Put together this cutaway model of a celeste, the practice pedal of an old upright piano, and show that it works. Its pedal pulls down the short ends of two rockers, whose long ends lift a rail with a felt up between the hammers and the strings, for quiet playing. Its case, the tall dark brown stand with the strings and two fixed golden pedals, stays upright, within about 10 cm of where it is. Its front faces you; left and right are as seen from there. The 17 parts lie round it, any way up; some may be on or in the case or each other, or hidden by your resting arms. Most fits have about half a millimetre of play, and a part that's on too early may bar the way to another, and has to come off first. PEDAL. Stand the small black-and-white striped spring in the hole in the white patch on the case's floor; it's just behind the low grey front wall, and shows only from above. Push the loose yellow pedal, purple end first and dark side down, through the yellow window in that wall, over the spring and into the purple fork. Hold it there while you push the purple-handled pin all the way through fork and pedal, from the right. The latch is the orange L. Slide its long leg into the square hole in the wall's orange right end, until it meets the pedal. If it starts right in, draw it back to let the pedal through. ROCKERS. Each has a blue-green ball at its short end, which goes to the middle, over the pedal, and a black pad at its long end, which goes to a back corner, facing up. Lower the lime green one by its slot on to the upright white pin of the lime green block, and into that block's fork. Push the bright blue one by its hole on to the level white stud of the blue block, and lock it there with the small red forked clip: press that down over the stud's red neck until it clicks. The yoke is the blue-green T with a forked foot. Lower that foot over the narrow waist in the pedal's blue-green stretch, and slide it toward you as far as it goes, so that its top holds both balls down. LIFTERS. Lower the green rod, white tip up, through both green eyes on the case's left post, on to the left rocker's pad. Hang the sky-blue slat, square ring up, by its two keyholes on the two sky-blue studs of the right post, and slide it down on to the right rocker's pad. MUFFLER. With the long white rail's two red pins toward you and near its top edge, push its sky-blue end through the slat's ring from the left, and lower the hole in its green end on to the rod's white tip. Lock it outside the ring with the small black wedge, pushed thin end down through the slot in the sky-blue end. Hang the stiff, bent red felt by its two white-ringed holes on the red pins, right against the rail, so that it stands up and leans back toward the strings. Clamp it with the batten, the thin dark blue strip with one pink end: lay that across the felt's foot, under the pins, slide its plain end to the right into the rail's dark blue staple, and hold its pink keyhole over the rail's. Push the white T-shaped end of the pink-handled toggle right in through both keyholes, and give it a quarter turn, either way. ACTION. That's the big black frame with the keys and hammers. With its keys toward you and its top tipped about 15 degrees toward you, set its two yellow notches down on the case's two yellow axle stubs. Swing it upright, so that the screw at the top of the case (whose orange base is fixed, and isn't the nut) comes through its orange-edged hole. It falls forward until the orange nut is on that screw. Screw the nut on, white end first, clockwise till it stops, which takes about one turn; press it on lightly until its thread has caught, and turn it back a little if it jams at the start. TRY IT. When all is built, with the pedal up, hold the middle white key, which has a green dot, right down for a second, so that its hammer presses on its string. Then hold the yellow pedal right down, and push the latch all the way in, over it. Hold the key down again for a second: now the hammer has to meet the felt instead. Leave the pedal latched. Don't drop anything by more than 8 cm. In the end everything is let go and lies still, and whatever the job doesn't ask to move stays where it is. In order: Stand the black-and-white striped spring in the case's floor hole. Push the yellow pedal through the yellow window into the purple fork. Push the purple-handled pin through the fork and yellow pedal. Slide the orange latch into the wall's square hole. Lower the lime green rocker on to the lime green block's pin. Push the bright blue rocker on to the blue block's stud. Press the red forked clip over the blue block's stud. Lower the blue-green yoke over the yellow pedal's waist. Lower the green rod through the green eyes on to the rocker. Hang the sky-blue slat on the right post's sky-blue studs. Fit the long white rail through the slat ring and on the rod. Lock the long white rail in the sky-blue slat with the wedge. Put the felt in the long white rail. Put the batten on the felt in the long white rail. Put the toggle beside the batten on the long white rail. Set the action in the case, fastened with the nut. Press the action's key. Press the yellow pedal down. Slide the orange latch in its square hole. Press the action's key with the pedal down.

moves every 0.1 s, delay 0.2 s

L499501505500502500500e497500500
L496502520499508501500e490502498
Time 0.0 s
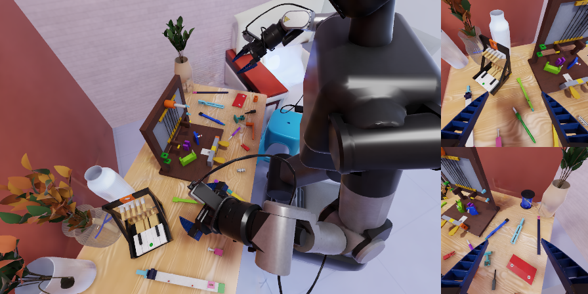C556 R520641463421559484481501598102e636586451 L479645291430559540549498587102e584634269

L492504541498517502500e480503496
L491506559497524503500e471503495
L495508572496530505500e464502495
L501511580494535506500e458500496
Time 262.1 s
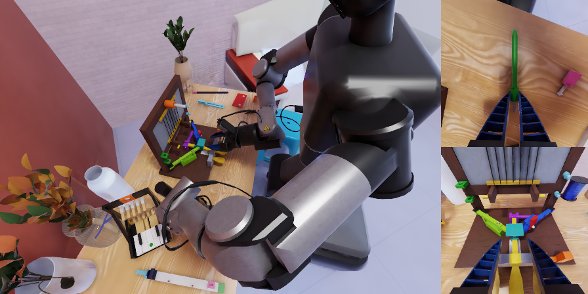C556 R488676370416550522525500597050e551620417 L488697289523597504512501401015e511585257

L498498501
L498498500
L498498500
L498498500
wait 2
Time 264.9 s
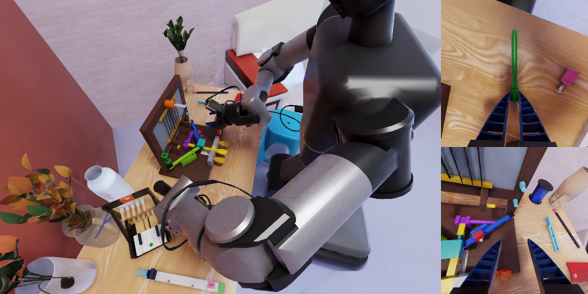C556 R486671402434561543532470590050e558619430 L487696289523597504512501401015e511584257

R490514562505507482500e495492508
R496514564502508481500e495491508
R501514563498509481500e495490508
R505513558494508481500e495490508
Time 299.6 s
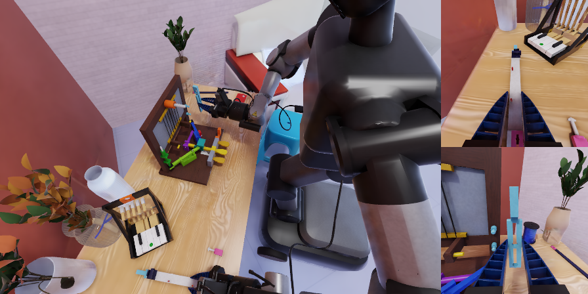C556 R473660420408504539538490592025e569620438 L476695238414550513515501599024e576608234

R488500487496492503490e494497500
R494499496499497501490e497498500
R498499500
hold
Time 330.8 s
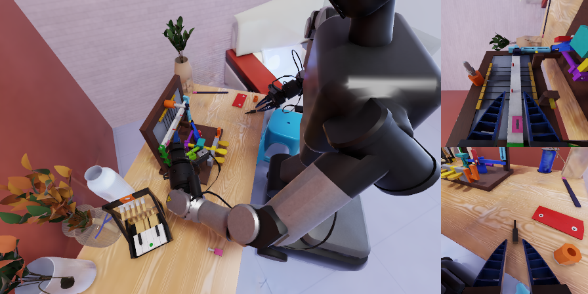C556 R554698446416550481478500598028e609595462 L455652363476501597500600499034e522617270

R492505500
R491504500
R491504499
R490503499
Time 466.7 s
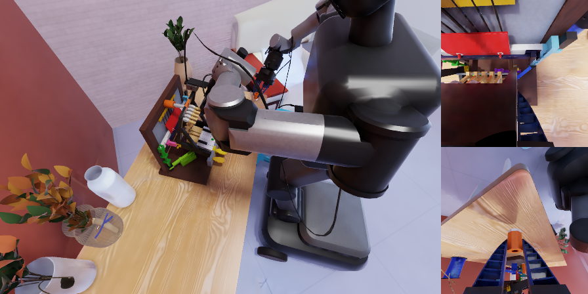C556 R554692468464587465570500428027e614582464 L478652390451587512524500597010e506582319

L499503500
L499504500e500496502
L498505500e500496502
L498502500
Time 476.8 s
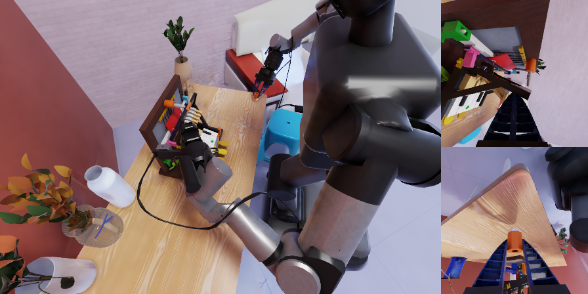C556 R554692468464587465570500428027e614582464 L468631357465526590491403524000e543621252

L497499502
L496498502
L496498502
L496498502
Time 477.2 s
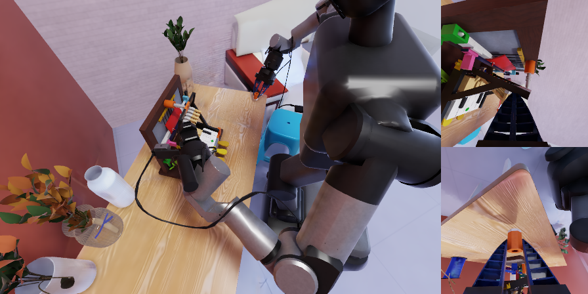C556 R554692468464587465570500428027e614582464 L467630357465526590491403524000e542621253

L497499502
L499499501
hold
hold
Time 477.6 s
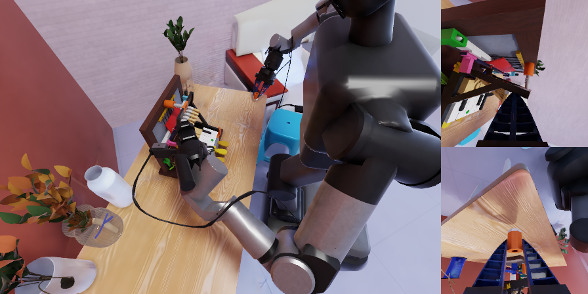C556 R554692468464587465570500428027e614582464 L466630358465526590491403524000e540620253

hold
L497499502
L494498503
L493498503
L494499502
L495499502
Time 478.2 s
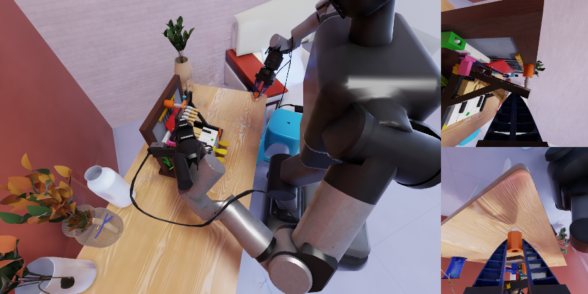C556 R554692468464587465570500428027e614582464 L464629358465526590491403524000e539620254

L495499502
L496499502
L496499502
L497499502
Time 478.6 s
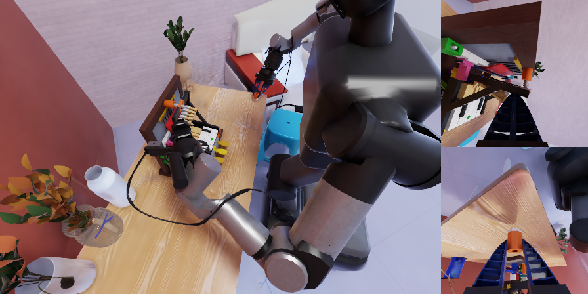C556 R554692468464587465570500428027e614582464 L462629359465526590491403524000e537620255

L496499502
L496500502
L496500502
L497500501
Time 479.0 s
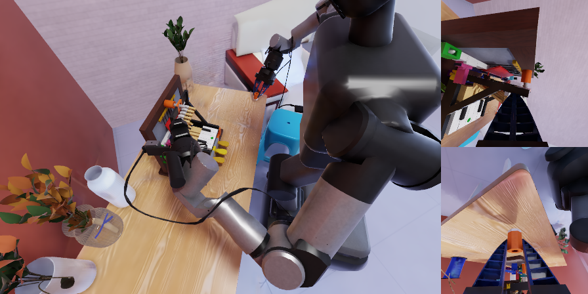C556 R554692468464587465570500428027e614582464 L460629359465526590491403524000e536620256

L497500501
L496500502
L495499502
L496499502
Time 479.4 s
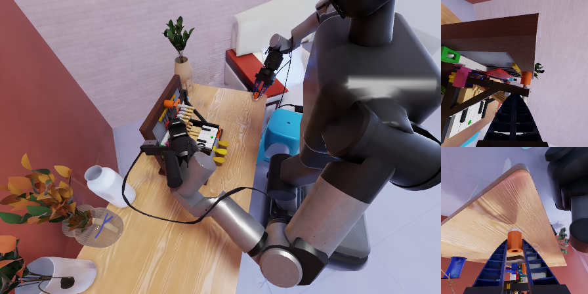C556 R554692468464587465570500428027e614582464 L459628360465526590491403524000e535620257

L498500501
hold
hold
hold
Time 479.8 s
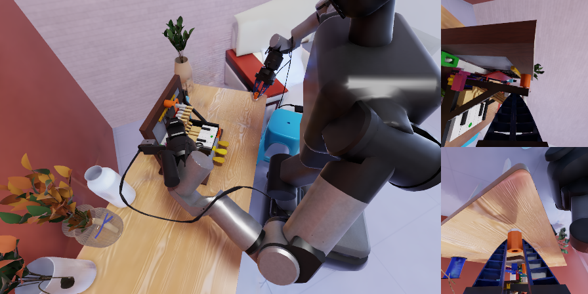C556 R554692468464587465570500428027e614582464 L457628360465526590491403524000e534619258

R498500496499499500490e499500500
R492499483497496500490e497503500
R483497465495491501490e494507500
R474495446492486503490e491512500
R469491433491482504490e486516500
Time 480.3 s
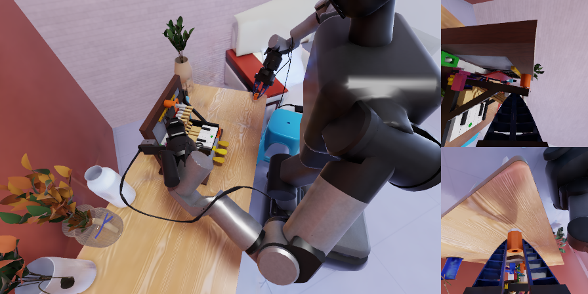C556 R552692464466586462573498431027e613583465 L457628360465526590491403524000e534619258

R467487423491477505490e482518499
R467481417492473506490e477520499
R469477415495470507490e472520498
R471473418498468508490e467519497
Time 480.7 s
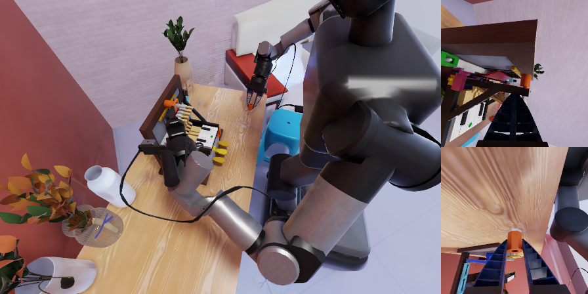C556 R543689441474580446587495450027e608588464 L457628360465526590491403524000e534619258

R474471423501466509490e461518495
R475469431506466512490e457516493
R474468439510467515490e454512492
R471467447513468518490e451507489
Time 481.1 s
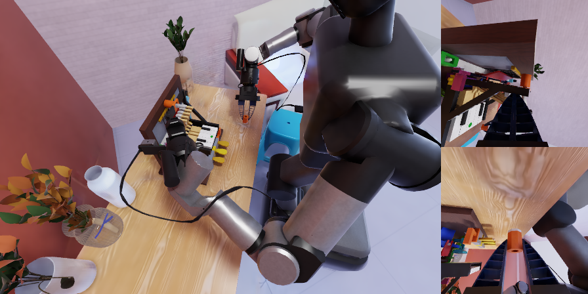C556 R532679406496579438600505499027e593597463 L457628360465526590491403524000e534619258

R467464455516471522490e449503487
R463460461517475525490e450498485
R461456464517479527490e451493484
R460452466515482528490e453490482
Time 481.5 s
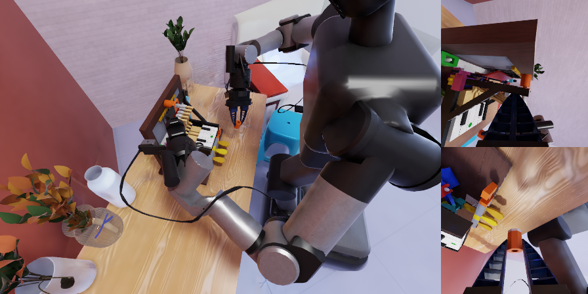C556 R519666387496590456587524543027e574599458 L457628360465526590491403524000e534619258

R463448467513485528490e457487481
R467446468511489528490e462485481
R473447469508490526490e467484483
R480451472505492523490e474485485
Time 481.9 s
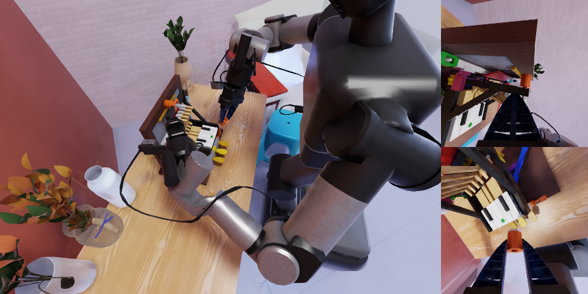C556 R503647375468591473562542567027e557595451 L457628360465526590491403524000e534619258

R486458477503494519490e480487487
R492468482502495514490e485490490
R496481489501497508490e491494494
R499493495500499503490e496497497
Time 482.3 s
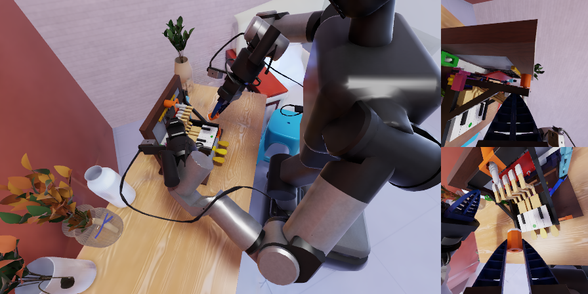C556 R495630366446580475543552574027e547590446 L457628360465526590491403524000e534619258

R500498499
hold
hold
hold
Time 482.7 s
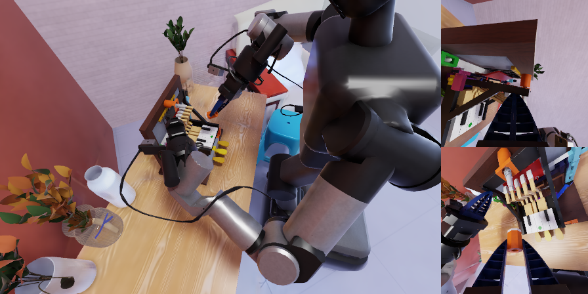C556 R494626364441577475538554575027e545589445 L457628360465526590491403524000e533619258

R498500500500500501490e499500499
R494501502500502503490e500501500
R488504505500504505490e502503500
R485507507500506506490e504505501
R482508510500507508490e505507502
R480508511500507509490e506508503
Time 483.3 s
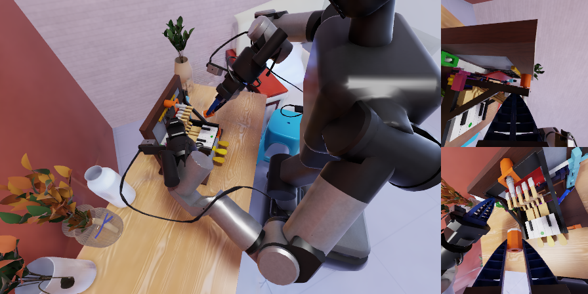C556 R491625365436573476537556574027e545589445 L457628360465526590491403524000e533619258

R481509512500506510490e508509503
R482507512501506512490e508509504
R486507511501505512490e508509503
R489505508500503511490e509509504
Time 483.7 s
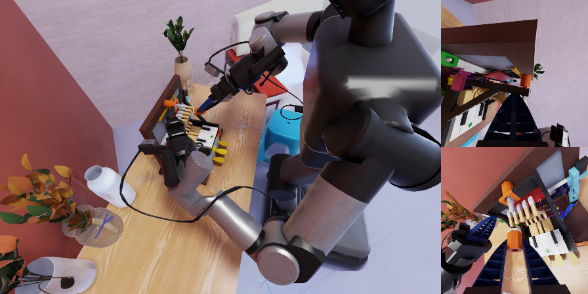C556 R481627369422560484534563570027e548592446 L457628360465526590491403524000e533619258

R492504507500502511490e509508504
R495503505500501511490e508507503
R499504503500500509490e507507503
R501503502501500507490e506506502
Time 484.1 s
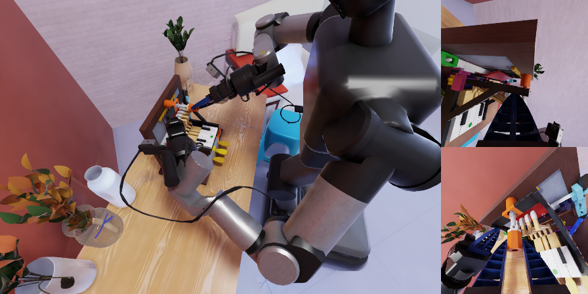C556 R476626372412546487526568568027e551595447 L457628360465526590491403524000e533619258

R501503501501500505490e504505501
R501503500e503503500
R501503500e502502500
hold
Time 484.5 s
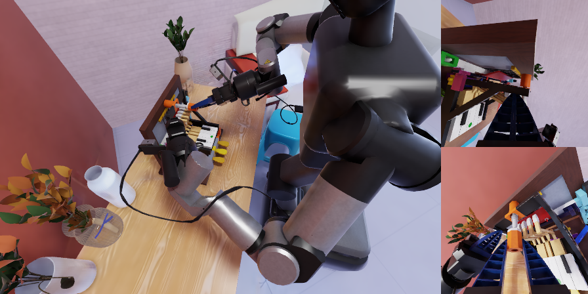C556 R476626373407535487517571569027e553597448 L457628360465526590491403524000e533619258

hold
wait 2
R496500501
R493500501
R493500501500499499490
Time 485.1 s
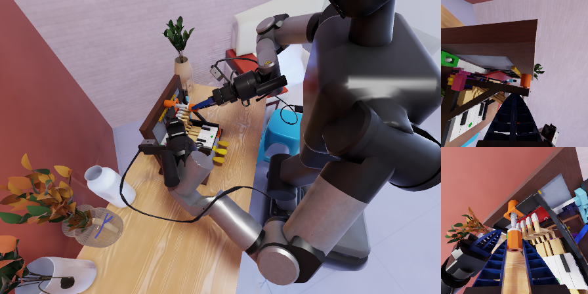C556 R476626373407535487517571569027e553598448 L457628360465526590491403524000e533619258

R495499500
R495498502
R495499502
R495499502
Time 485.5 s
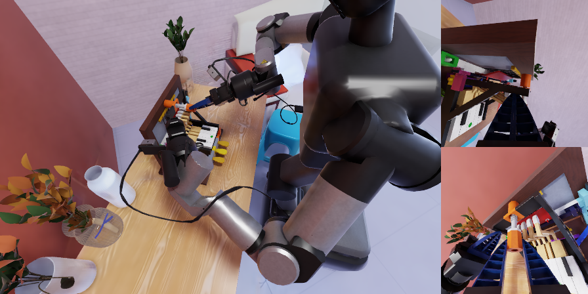C556 R473627373408536486517571569027e553597448 L457628360465526590491403524000e533619258

R495499502
R495500501
R494499502
R495499502
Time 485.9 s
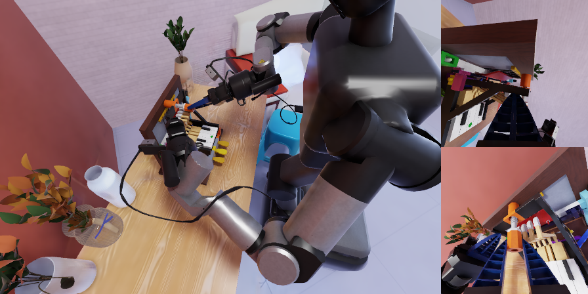C556 R472627373408536486517571569027e553596448 L457628360465526590491403524000e533619258

R495499502
R495499502
R495499501
R495499501
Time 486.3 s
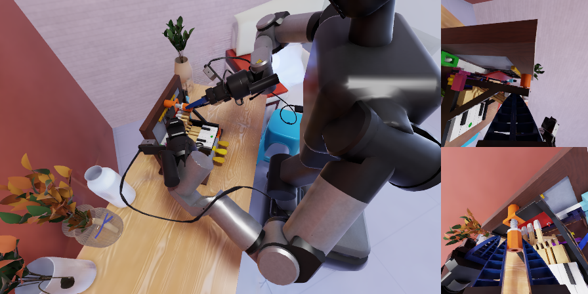C556 R470627374408536486517570569027e552595448 L457628360465526590491403524000e533619258

R495499501
R495499501
R496499501
R498499501
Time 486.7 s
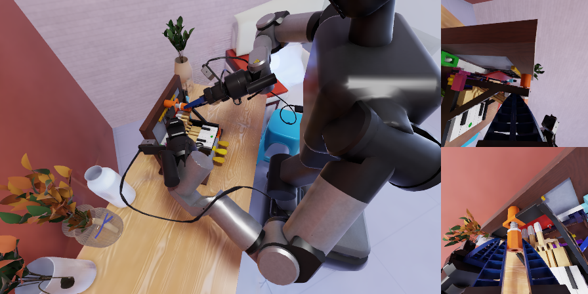C556 R468627374408536486517570569027e552595448 L457628360465526590491403524000e533619258

hold
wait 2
R499499501501504504509
R498498501502508508500
R499499501502509509500
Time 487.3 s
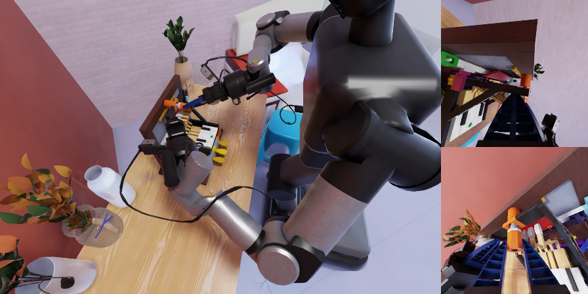C556 R467627374407535487517570569027e552596448 L457628360465526590491403524000e533619258

R500501499502508508500
R501501499502508508500
R501501499501509508500
R501501499501509509500
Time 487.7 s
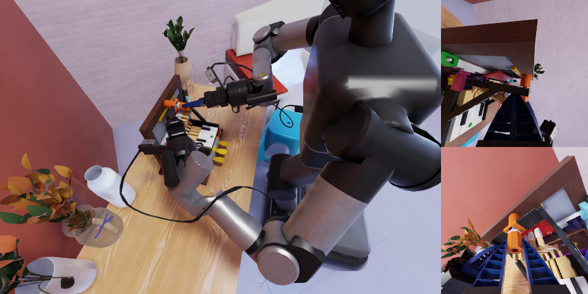C556 R467626375403523500517570569027e550604440 L457628360465526590491403524000e533619258

R501501499502508509500
R501501499502508508500
R501500499502509508500
R501500500502509509500e509523474
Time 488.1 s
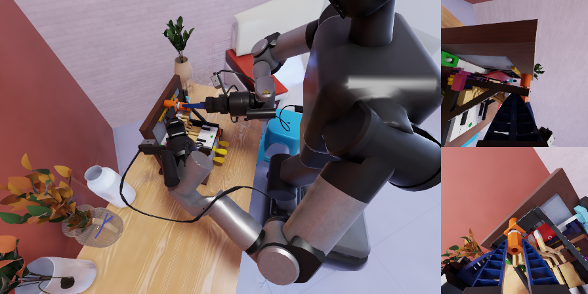C556 R467625376401510513517571569027e550611431 L457628360465526590491403524000e533619258

R501500500502509509500e513524475
R501501500502509508500
R501500500502509508500
R501500499501505505500e507511484
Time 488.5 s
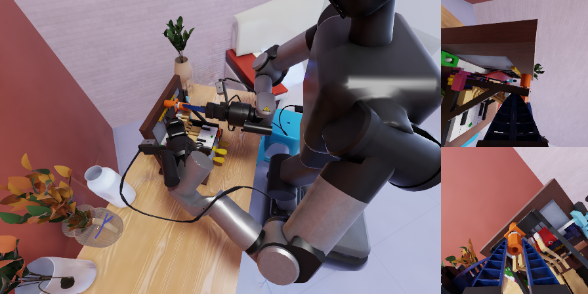C556 R467625376403497526516571569027e552619422 L457628360465526590491403524000e533619258

R501501499e507508494
R500502499499498497500
R500501499499495495500
R501500499498494495500
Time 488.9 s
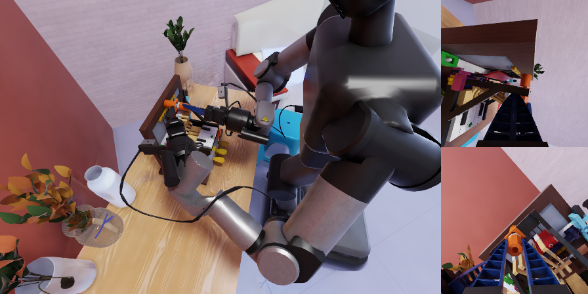C556 R467625376405492531517570569027e554622417 L457628360465526590491403524000e533619258

R501500499498494494500e511503514
R500500499499496496500e511505507
hold
hold
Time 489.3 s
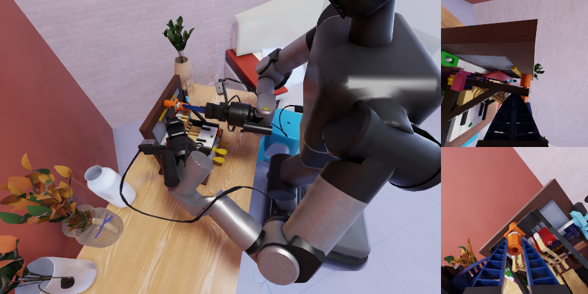C556 R467625376403499525517570570027e555621421 L457628360465526590491403524000e533619258

hold
hold
R501500499521500495507
R501500499543500490500
R500499499550500488500
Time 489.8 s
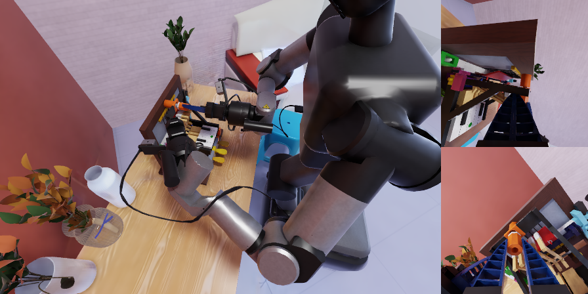C556 R467625376403500524518565573027e556622422 L457628360465526590491403524000e533619258

R499499500550500488500e490493498
R499499500550500489500e493495497
R500500500549500489500
R500500499550500488500
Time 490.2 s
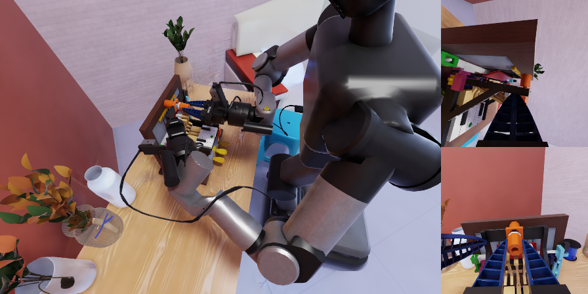C556 R467625376403500524524496597027e550618421 L457628360465526590491403524000e533619258

R499499500550500488500e490492496
R499499500550500488500e494495496
R500500500549500489500
R500499500550500489500
